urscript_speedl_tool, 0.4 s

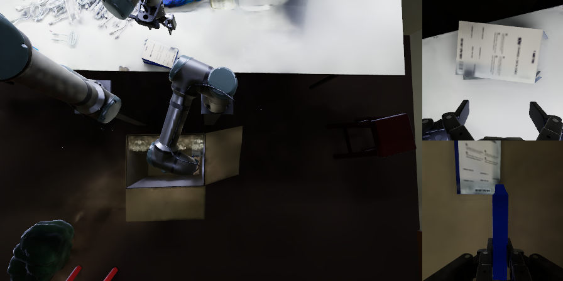R -42 1527 -158, 64 76 -1, 76 -64 -2, 20. L -170 796 527, -1 100 -5, -98 0 22, 88. Camera 1634, 7 100 4, 100 -7 0

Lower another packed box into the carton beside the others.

speedl(in_tool([-0.006, -0.011, 0.039, -0.07, 0.00, 0.00]), a=5) # right
rq_move(255) # right
speedl(in_tool([-0.019, -0.015, 0.047, 0.01, -0.37, 0.14]), a=5) # left
rq_move(0) # left
